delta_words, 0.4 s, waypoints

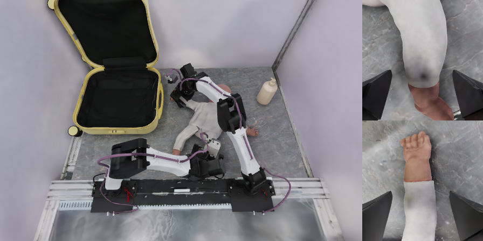R -1 908 665, -45 86 25, 49 0 87, 87. L 106 908 309, 31 67 68, 91 1 -42, 87. Camera 937, -1 86 50, 100 1 0

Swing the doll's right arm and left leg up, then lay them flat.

R left 2 down 4 near 1 tipaway 0 L right 1 up 2 away 1 tipaway 1 ccw 1
